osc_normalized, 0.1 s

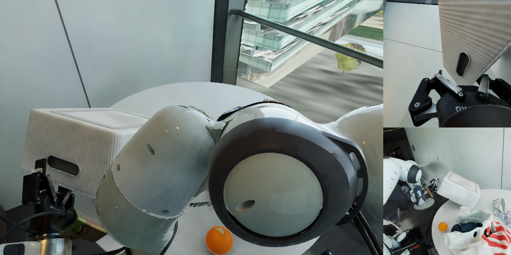R 560 507 251, 95 -12 28, 25 -21 -95, 88. Camera 77 340 706, 72 -27 -64, -35 -94 0

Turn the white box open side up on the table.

[0.049, -0.041, 0.087, -0.053, -0.058, 0.003, -1.00]
